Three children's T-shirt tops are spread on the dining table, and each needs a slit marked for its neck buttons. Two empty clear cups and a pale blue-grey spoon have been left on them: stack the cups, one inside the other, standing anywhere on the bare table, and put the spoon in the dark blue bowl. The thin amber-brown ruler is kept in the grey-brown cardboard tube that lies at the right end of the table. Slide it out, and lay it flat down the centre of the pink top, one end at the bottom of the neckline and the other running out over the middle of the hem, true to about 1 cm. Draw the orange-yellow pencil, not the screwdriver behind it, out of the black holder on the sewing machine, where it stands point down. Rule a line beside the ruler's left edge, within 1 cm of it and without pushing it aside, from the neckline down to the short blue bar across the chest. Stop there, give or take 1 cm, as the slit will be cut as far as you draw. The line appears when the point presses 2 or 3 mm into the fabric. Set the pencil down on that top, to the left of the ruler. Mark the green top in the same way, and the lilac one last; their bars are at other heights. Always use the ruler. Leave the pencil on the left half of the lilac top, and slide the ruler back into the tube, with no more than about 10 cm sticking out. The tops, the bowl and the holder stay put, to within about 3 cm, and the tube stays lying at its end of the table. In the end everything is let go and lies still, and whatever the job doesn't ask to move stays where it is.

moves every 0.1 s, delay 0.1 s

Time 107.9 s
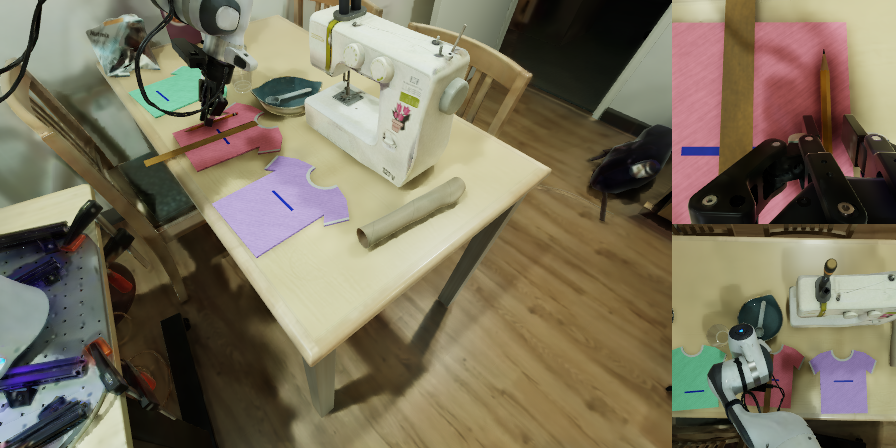C552 R408635446460587472442500581024e400516367

hold
hold
hold
hold
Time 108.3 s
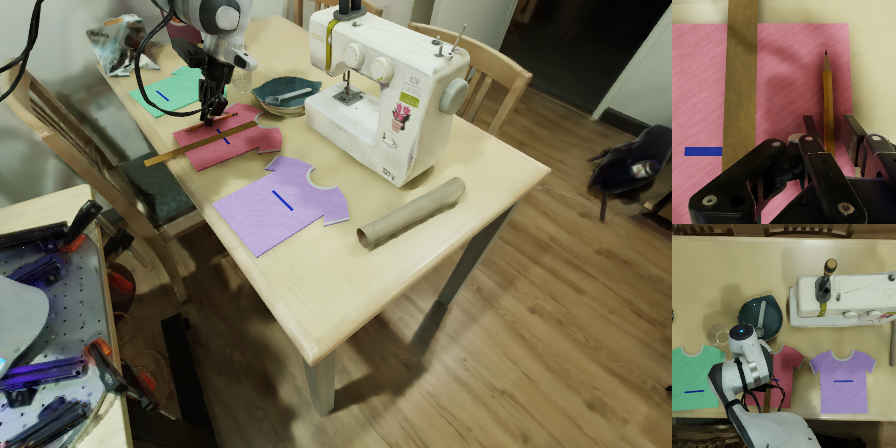C552 R408635445460587471442500581024e399515366

hold
R500490501
R500479501
R493476489503500496500
R486477476505500492500
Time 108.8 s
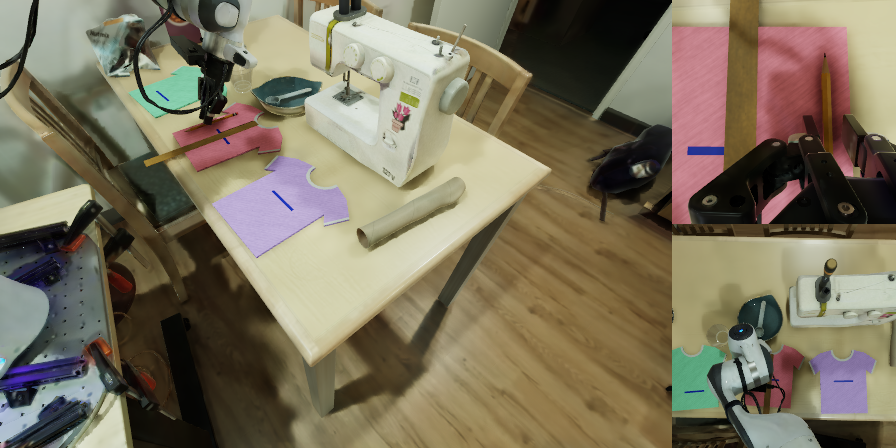C552 R408633445461587471442500581024e399514366

R485484474505500492500
R480492465506500490540
R479499460508500487540
R477504455509501485540
